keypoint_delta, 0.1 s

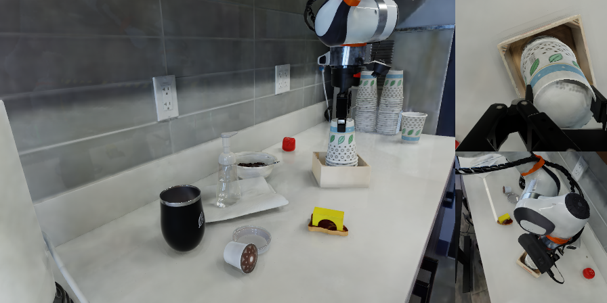R 318 210 830, 2 100 -1, -43 0 -90, 59. Camera 368, -1 31 95, 100 4 0

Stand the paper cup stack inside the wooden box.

R500501495496501507494500498
